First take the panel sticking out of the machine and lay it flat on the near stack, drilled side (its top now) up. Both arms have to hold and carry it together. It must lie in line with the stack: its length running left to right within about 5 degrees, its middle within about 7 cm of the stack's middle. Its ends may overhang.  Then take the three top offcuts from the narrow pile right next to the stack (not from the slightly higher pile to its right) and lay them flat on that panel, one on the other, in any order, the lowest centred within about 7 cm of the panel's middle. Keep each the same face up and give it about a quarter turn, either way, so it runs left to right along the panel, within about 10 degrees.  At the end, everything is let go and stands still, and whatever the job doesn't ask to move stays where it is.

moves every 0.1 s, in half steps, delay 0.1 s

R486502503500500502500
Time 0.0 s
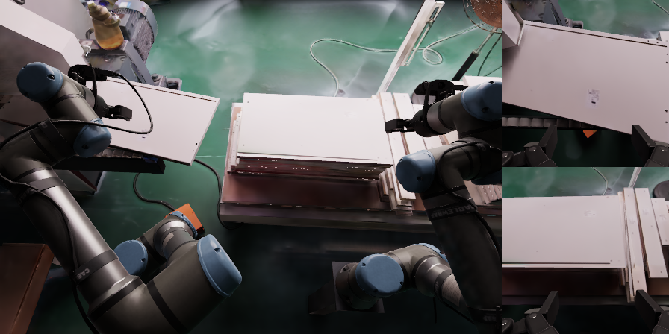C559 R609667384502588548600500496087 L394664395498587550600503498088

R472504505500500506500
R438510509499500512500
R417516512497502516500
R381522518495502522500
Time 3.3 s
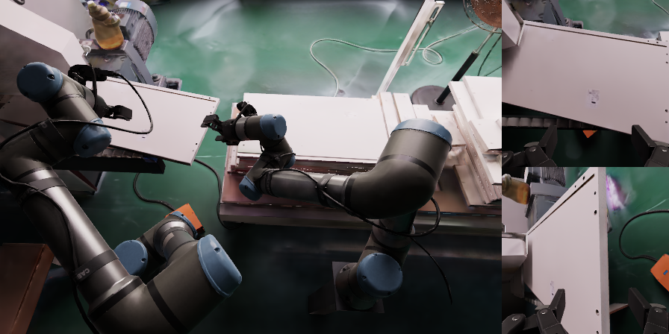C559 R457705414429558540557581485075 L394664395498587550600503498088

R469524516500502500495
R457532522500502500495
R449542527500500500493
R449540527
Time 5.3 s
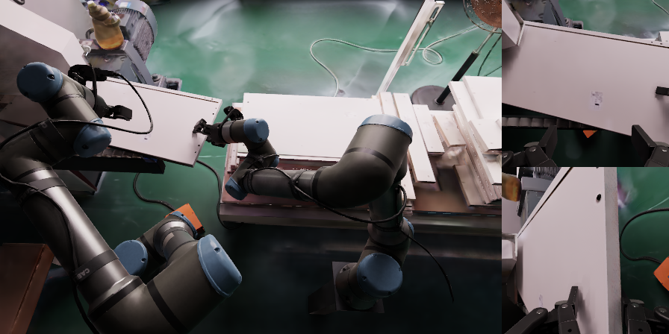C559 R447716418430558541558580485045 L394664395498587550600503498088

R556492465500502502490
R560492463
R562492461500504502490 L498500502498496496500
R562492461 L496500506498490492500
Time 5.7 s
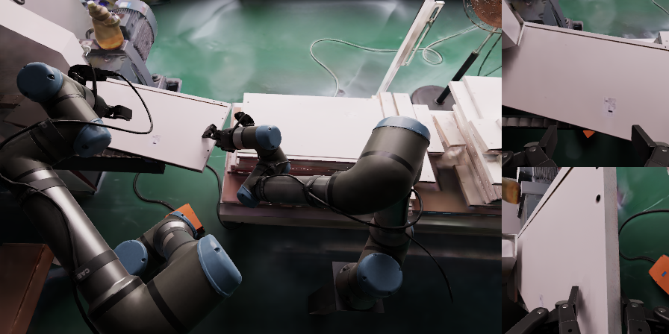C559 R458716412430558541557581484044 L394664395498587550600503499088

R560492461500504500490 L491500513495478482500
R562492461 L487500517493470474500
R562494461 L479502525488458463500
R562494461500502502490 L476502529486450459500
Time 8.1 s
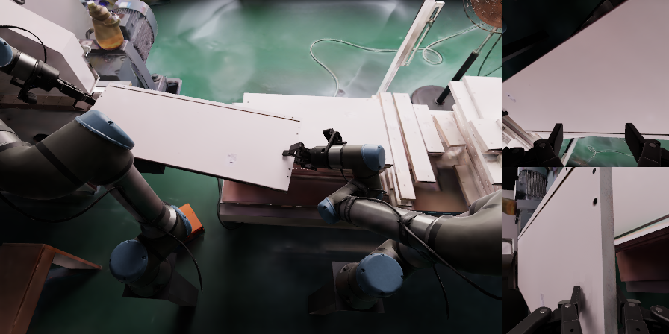C559 R533715395428558538557581486040 L361679426562578508433548557075

R574498538502492500490 L463534526451450475500
R574498538500492500490 L465538526453456476500
R574496540500492500490 L469544526463466482500
R574496538500492500490 L473550525469474486500
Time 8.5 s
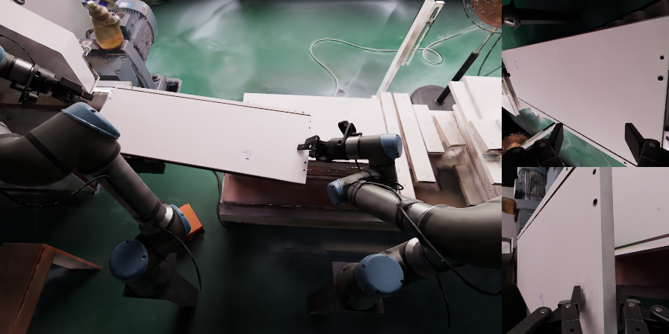C559 R546715402426558534558580489039 L355685431572570504431570519075

R570498536502494502490 L481556523483484491500
R564498533502494502490 L483560523490492495500
R552496527 L491552519
R543496524500496500490 L495546516
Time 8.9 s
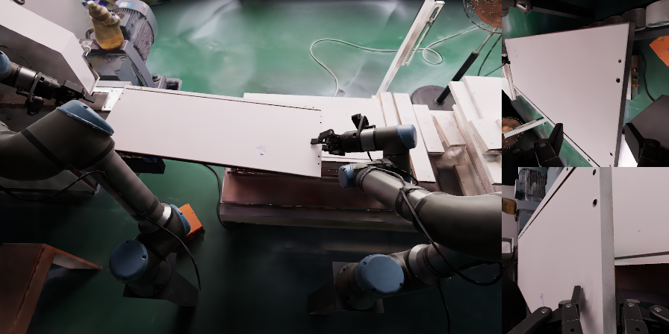C559 R558715407425558532558581492039 L351695435574567504433574508075

R529496516 L499532510
R521498513 L498524508
R508498506 L500512504
R504498504 L500506502
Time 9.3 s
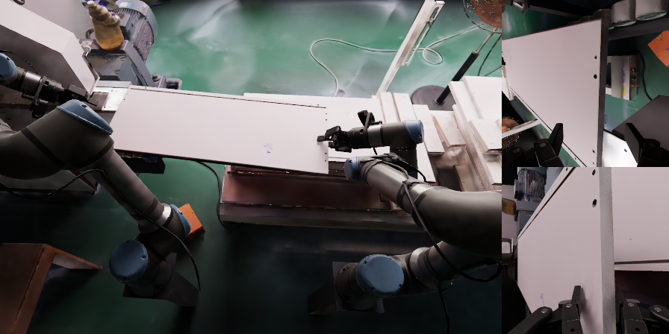C559 R562715410424558531558581492038 L351700436574567504433574508075

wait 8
L508506502
L514512501
L532526502
L542534502
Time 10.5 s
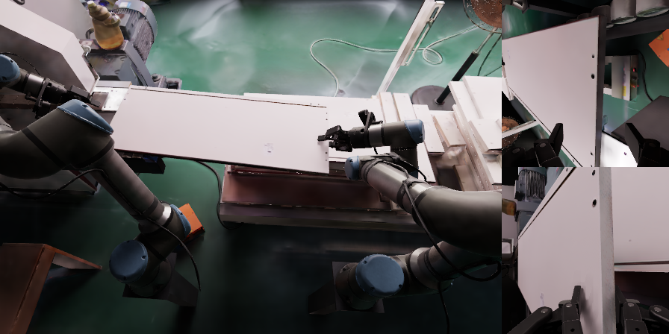C559 R562715410424558531558581492038 L353702436574567504433574508075

L554542503500502502500
L554542503
L554542503500502502494
L552540503502500500494
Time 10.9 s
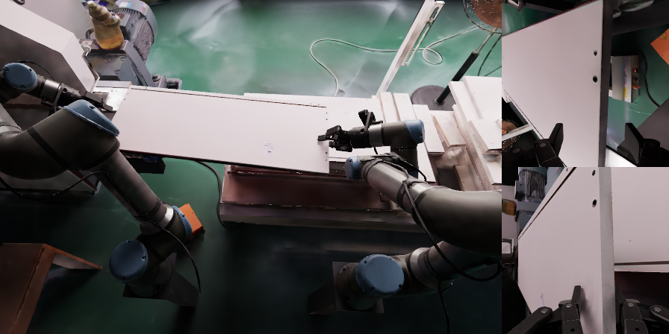C559 R562715410424558531558581492038 L363711437574567503433573509075

L544534504502500500490
L536526502500500500495
L522516501500500500493
L514508499
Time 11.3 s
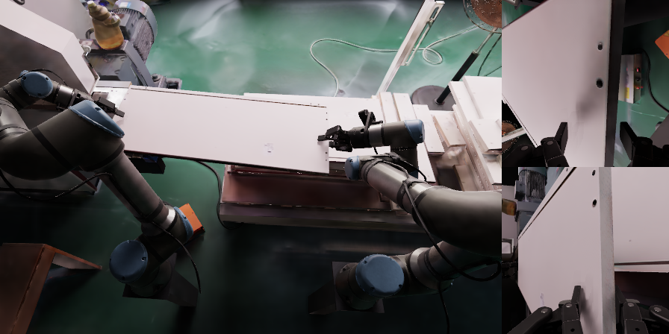C559 R562715410424558531558581492038 L369716438574567503433574509065

L506502500500500500460
L504500498500502500460
L502500500500502500460
L500500500500500500460
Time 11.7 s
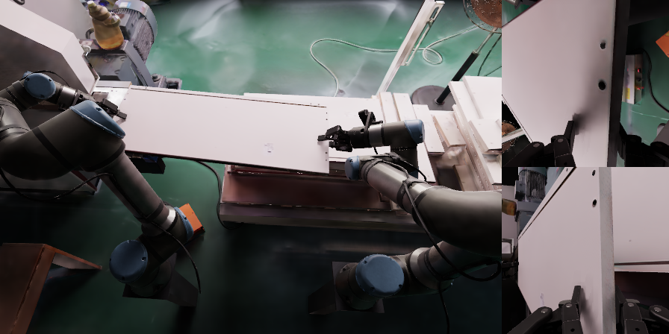C559 R562715410424558531558581492038 L370717438574567503433574509049

L500500500500500500460
L500500500500500502460
R500496498 L502496500
R502494498 L502494500
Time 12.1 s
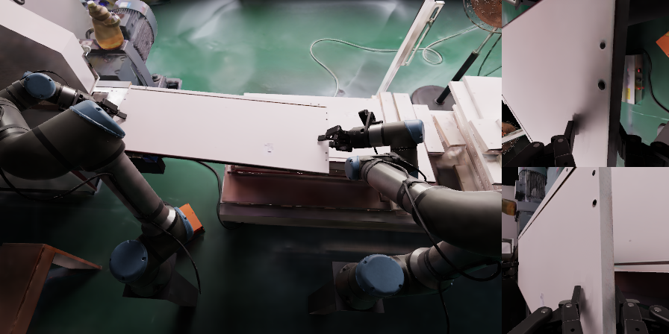C559 R562715410424558531558581492038 L370717438574567503433574509049

R504488498 L504488500
R506484500 L506482500
R508480500 L508476500
R508480500 L508474500
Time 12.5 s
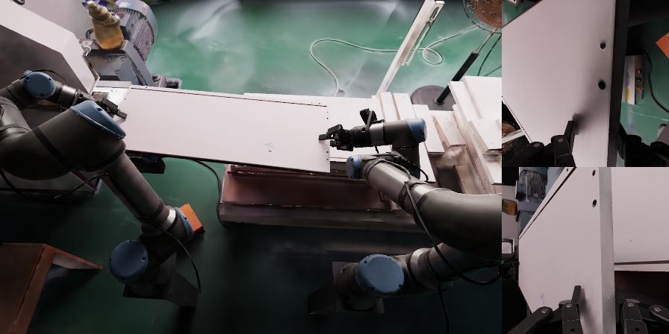C559 R563712410424558531558581492038 L371715437574567503433574509049

R506484500 L506478502
R504490500 L504484502
R502496500 L502490502
L500492500
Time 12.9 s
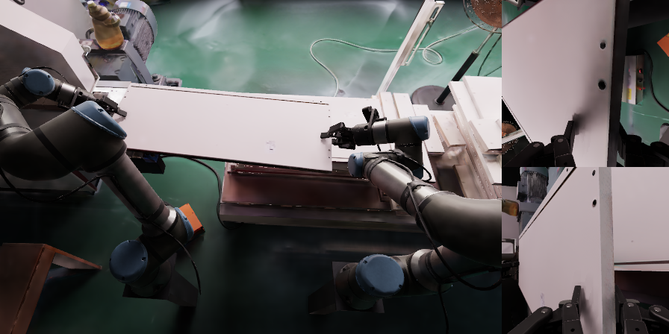C559 R564710410424558531558581492038 L372713437574567503433574509049

L500492500
L500492500
L500494500
L500496500
L500496500
L500496500
R506498502500498500490 L504496500
R510498503 L508494502
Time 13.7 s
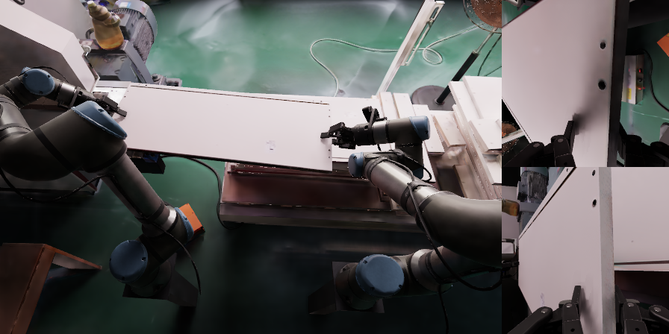C559 R564710410424557530558581492038 L372712437574567503433573509049

R525496511 L520494501500498500490
R533500514500498500490 L528496501
R547498522 L542494498500496500490
R553498523500496498490 L548494499
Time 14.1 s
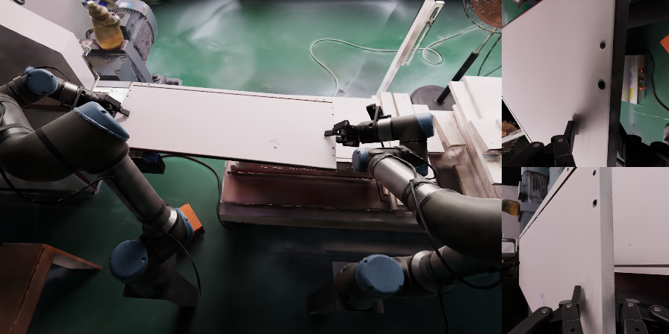C559 R569709412423557529558581494038 L377712437574567504433574508049

R566496529500496498490 L558492499502494500490
R570496530500494500490 L564492499
R574498532 L568492498500494500490
R574498532500496500490 L568494500500494500490
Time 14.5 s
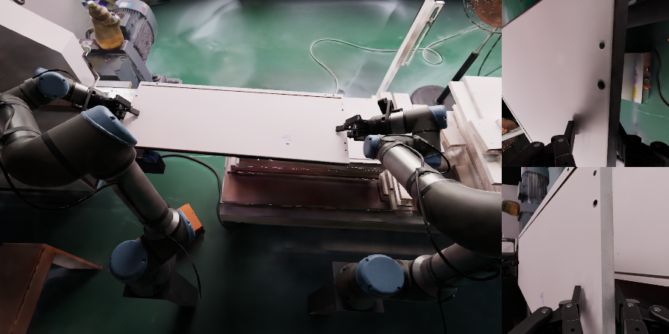C559 R582708417423557527558581496038 L388710437574567506433574507049

R574500532500496500490 L568498500
R574500532500494500490 L568498502502496500490
R574502532 L568498506500496500490
R574504532498496500490 L571500508
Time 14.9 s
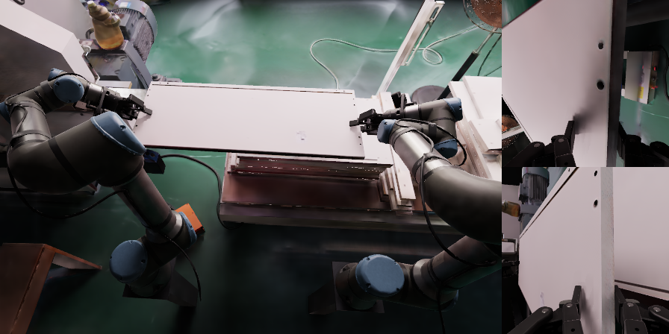C559 R595707423422557525558581497037 L401710437574567508433574505048

R574508532 L571504514500496502490
R572512532 L569508518
R570518530 L569514522
R570522530 L567518524
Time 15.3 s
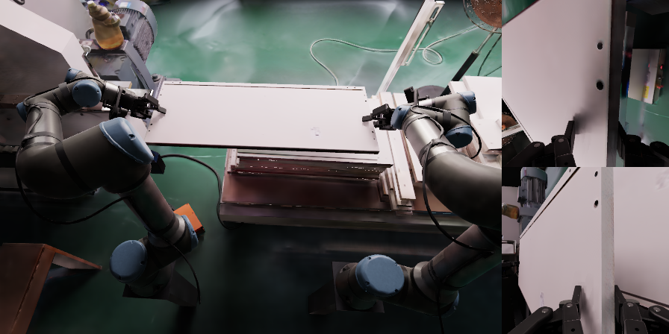C559 R608709430422557524558581498037 L413711440573568510432573503048

R568530528 L567528526
R566536529 L565534527
R563542527 L564540529
R561544527 L562542529
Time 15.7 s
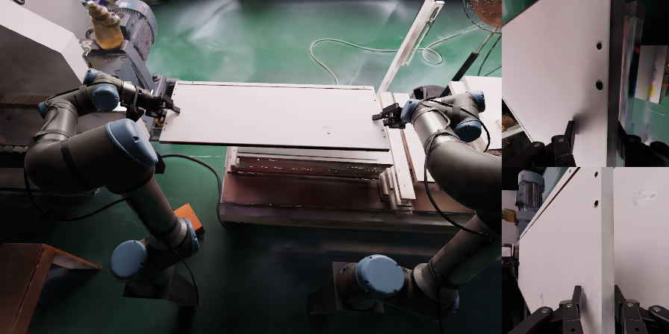C559 R620715435422557524558581498037 L425717445573568510432573503048

R561546525 L560546531
R559548525 L560548531
R559550525 L560548531
R557550525 L558548531
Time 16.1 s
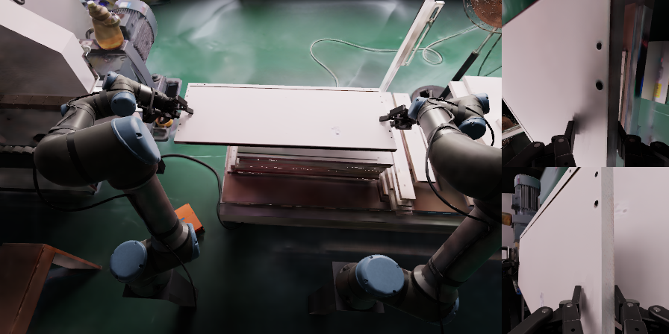C559 R631723440422557524558581497037 L436725451573568510432573504048

R555550523 L556548531
R555552523 L556550531
R555554521 L556552531
R555554523500502498490 L556552533500502498490
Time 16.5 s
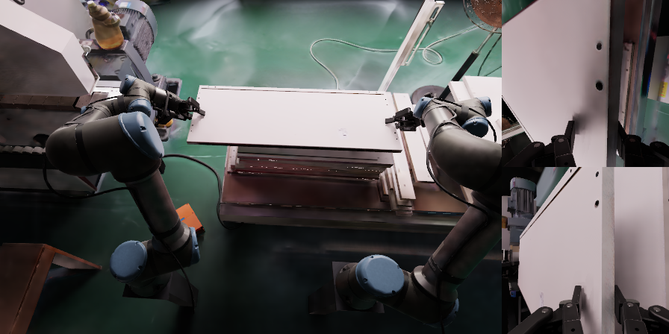C559 R641732445422557524558581498037 L446734457573568510432573504048

R551552521 L552550531
R547550522 L548546532
R539548516 L541542526
R533546512 L535540524
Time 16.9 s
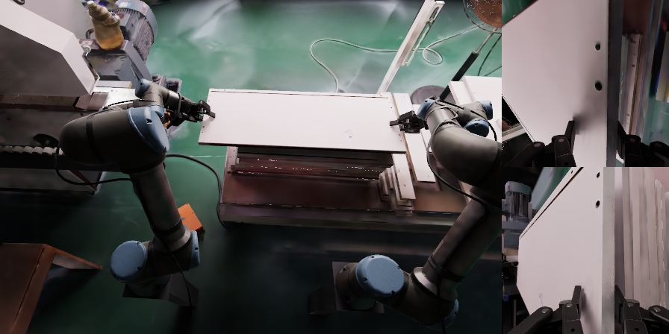C559 R650740449422558525559581497038 L455743462573567509432573504048

R522540507 L525534517
R516538505 L519532513
R508532502 L510524507
R504528500 L506520506
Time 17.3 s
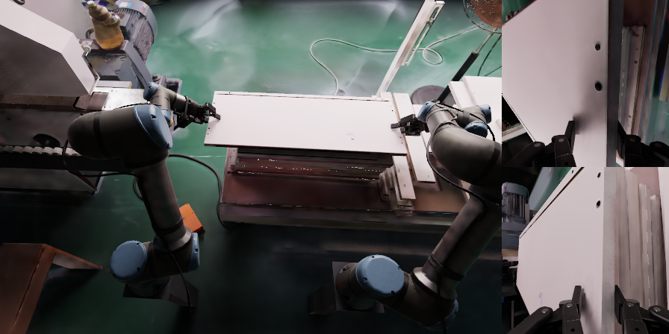C559 R654747450422558525559581497038 L458749464573567509432573504048

R500520498 L502514502500502500490
R500520498498502502490 L502514500
R498516498 L502512500
R498512498 L502508500
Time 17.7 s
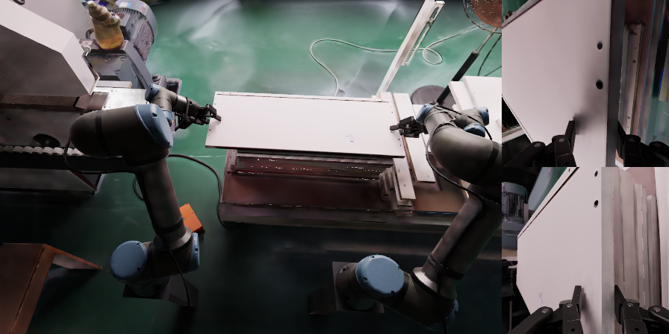C559 R654750450422557526559581497037 L459751465573567508432573505047

R498506496 L502506500
R498506496 L502504498
R498506496 L502504498
R498504498 L502504498
R498504498 L502504498
R498504498 L502504498
R498504498 L502504498
R498504498 L502504498
R498506498498500500522 L502504498500500500522
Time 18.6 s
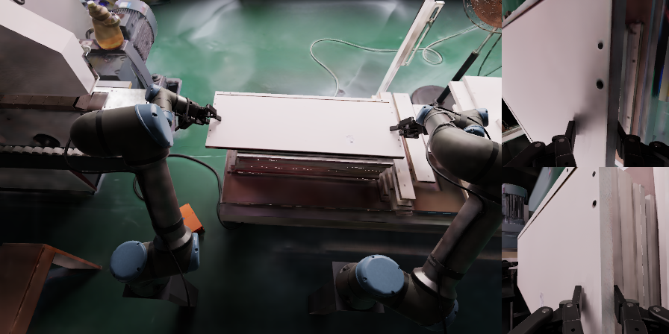C559 R654750450422557526559581497037 L459751465573567508432573505047

R498506498498500500522 L502504498500500500522
R498508498498500500522 L502504498500500500522
R498508496498500500516 L502506498498500500515
R504504494 L496500498
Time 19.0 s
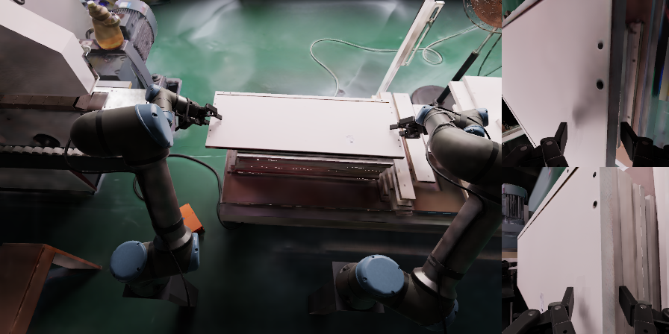C559 R654750450422558526559581497059 L459751465573567509432573505069

R510500493 L490496497
R523488489 L474480497
R533480486 L462466498
R541458474 L452446497
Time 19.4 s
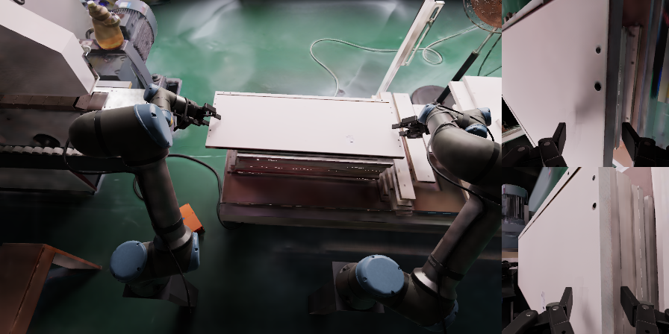C559 R657748449422557526559581496059 L456749464573567508432573504069

R542440464 L446434497
R533420446500498498507 L446418497
R523416437500498496507 L448410497
R500424420497494484514 L456410496
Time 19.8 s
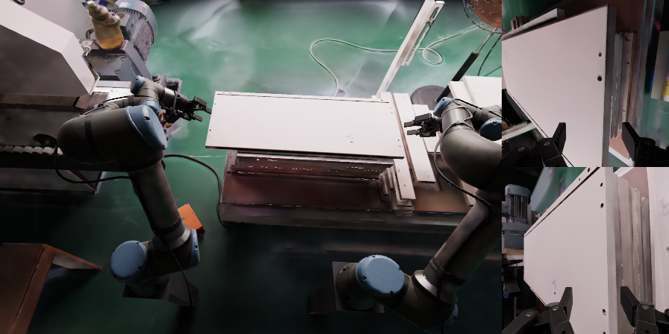C559 R663734441423558525559580497065 L447736463574567508432573504069

R483442407497492472508 L460416498
R472472393495488450514 L472438499
R472494391497488436508 L480456499
R488514390500496422515 L490480501
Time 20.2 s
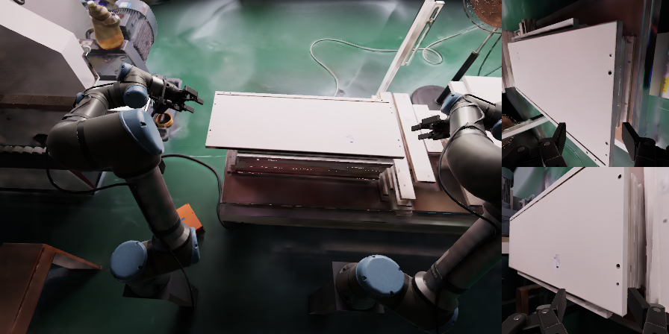C559 R660727424440577520579561500079 L441724462574567508432573504069

R502518394504502416508 L494490500
R519528405510510421507 L498498502
R526534417512512431500
R528558428513514451500
